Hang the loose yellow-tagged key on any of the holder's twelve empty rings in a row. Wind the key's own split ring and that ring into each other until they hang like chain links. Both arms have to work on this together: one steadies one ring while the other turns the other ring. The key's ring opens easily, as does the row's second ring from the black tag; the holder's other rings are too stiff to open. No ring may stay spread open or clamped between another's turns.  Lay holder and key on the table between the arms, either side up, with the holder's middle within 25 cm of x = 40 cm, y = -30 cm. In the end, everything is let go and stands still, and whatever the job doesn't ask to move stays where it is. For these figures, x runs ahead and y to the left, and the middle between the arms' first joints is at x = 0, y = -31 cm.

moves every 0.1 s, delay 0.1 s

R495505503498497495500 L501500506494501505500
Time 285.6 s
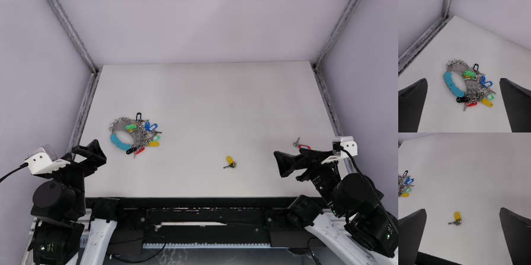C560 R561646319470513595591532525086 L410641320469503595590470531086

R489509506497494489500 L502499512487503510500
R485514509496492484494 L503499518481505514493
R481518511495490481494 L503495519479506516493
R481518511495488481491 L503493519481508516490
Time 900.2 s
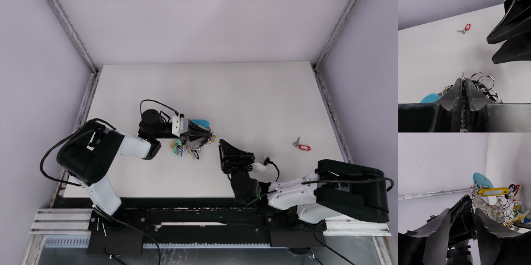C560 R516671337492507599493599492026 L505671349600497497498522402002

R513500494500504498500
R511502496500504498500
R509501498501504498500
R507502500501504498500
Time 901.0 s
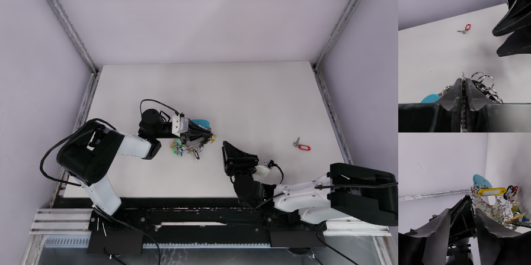C560 R518670335494507600494599492026 L505671349600496497498522403002

R503500501
R502499501
hold
hold
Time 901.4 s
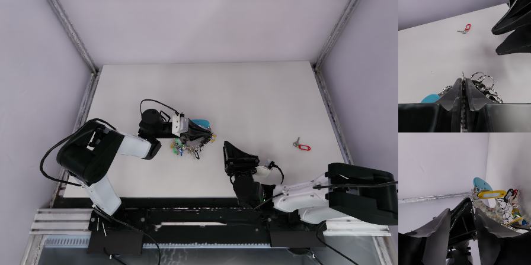C560 R519670335496507600494600493026 L505671349600496497498522403002

hold
hold
R502499499499499495500 L502502500498500502499
R505496498499498492500 L505504501497500505499
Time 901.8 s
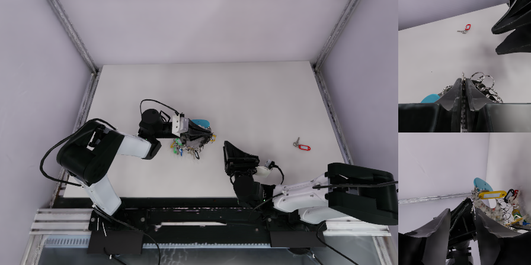C560 R519670335496507600494600493026 L505671349600497497498522402002

R509493498499497488500 L509509501495499507499
R511492497499496485500 L513513500494499508499
R511497497498495481500 L518521498493499509499
R511501496497493477500 L520527497492498510499
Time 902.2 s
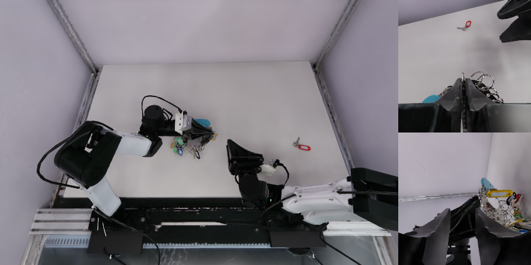C560 R522666335496506600498600494026 L507672350600501497497520402002

R512503496497493475500 L519529499492498511499
R512502496496492474500 L518533501491497512499
R512502496497492473500 L516536502491497513499
R512501496497492472500 L514540501490497513499
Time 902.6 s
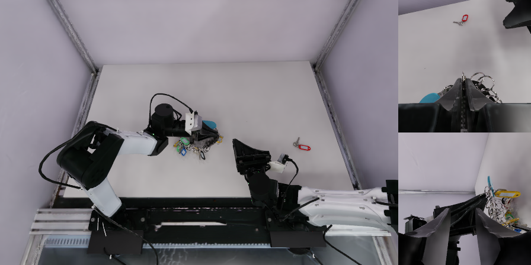C560 R528663333492507599518598494026 L513675350600509499498516401002

R511496495497491472500 L511542500490497514499
R511492495497491473500 L510541500490497514499
R512490495498490473500 L508540500490497514499
R513491495498490473500 L506540500491498513499
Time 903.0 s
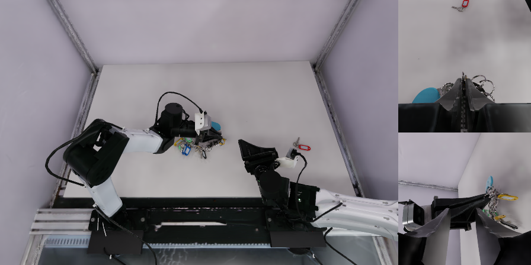C560 R532661332490509599535593495026 L516681351598517501499510401002

R514491494498490472500 L504540500491498513499
R513489493499489473500 L503540500491499513499
R514487493499489474500 L501540499491499513499
R515488493499489475500 L500539498491500513499
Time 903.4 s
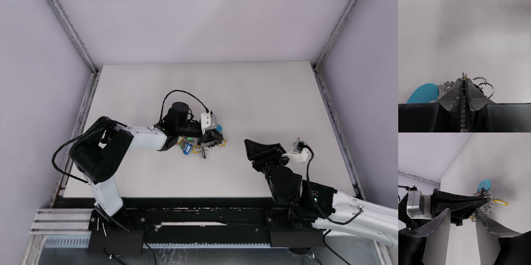C560 R537658331486512598556583498026 L517687353596526503501505400002

R515487493500489475500 L499539497492500512499
R514486492500488476500 L498539496493500511499
R514486492501488477500 L497539495494500510499
R514485492501488478500 L495540494493501510499
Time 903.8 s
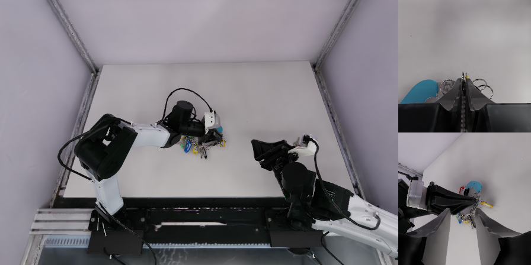C560 R543655330482516597575566503026 L517692355594534503502503400002

R513484491501488480500 L495538495494501510499
R512484491501488481500 L496535495494501510499
R511483491502488482500 L494535494493501509499
R511484491502488484500 L493535493493501508499
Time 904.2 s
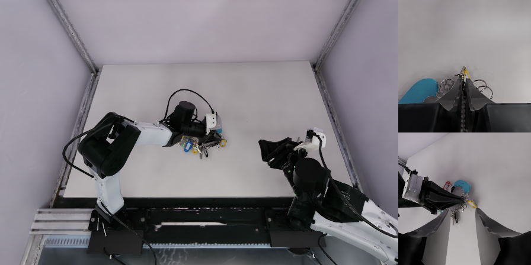C560 R548652329480518596585552508026 L517695356593537503502504400002

R507486492502490489500 L493534492492500507499
R505486493502491491500 L493534491492500507499
R502486493502491493500 L492533491491500507499
R503484493503491493500 L492534491491500507499
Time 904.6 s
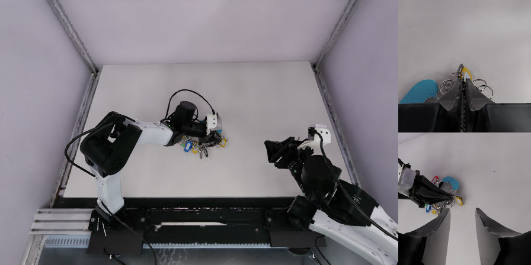C560 R551651328477521595591539513026 L517696356592538503501505400002

R503483494503493497500 L492533491491499507499
R502482494503493497500 L492533490490499507499
R502482493503492497500 L492532490490499507499
R503481494503493497500 L492532490490500507499
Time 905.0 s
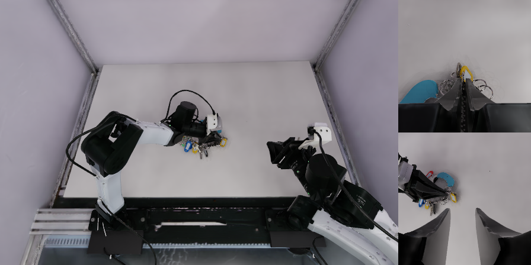C560 R553651328476523594593532517026 L517697357592539503501505400002

R501482494503494499500 L492532490490500507499
R498484494503494501500 L493531489490500507499
R496485494503495502500 L492529489491500507499
R497485495503496503500 L493520490492500505499
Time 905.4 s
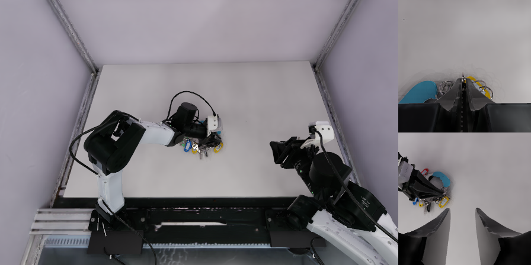C560 R555650328475524594595527518026 L516701356591541502501503400002

R497484496503496504500 L495512493495499503499
R498483496503497504500 L496508494496499502499
R498485497503497504500 L497506494496500502499
R498490498502498503500 L496506495497499502499
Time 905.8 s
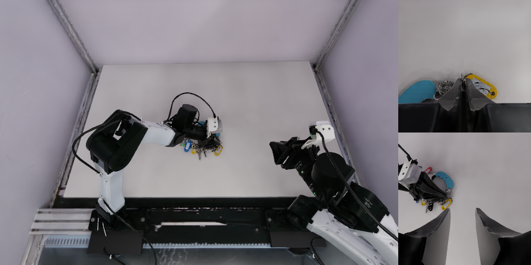C560 R554648327472522593594528521026 L516703355590543501500501400002

R499497499 L496506495497499502499
L497505496497499501499
L497504497
L498502498
